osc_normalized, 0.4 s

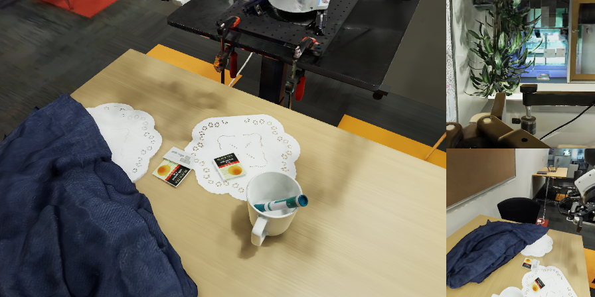R 398 120 368, 10 98 -16, -99 10 0, 88. Camera 937 309 615, -56 -32 -76, -49 87 -1

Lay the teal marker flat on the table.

[0.255, 0.082, -0.224, -0.282, 0.041, 0.023, -1.00]
